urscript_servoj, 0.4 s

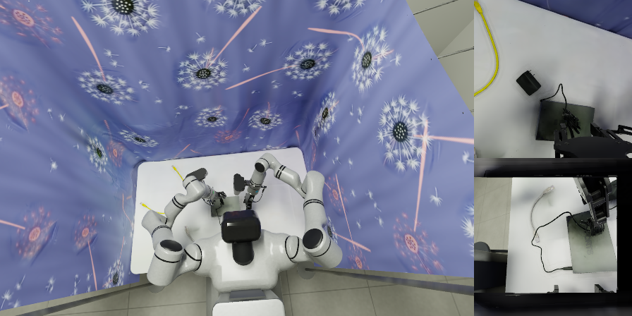R joints 60 102 -129 -63 86 84 -39, 226 -38 91, -36 24 -90, 92 -5 -38, 66. L joints -33 -108 107 109 135 105 -250, 272 95 131, 7 -22 -97, 19 -95 23, 47. Camera -23 15 1324, 39 -2 -92, -8 -100 -1
servoj([1.0391, 1.7881, -2.2602, -1.1047, 1.4972, 1.4589, -0.6800]) # right
rq_move(0) # right
servoj([-0.5840, -1.8896, 1.8674, 1.8972, 2.3538, 1.8241, -4.3635]) # left
rq_move(73) # left

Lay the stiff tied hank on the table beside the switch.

servoj([-0.5359, -1.9236, 1.9311, 1.8222, 2.4197, 1.7184, -4.3230]) # left
rq_move(100) # left
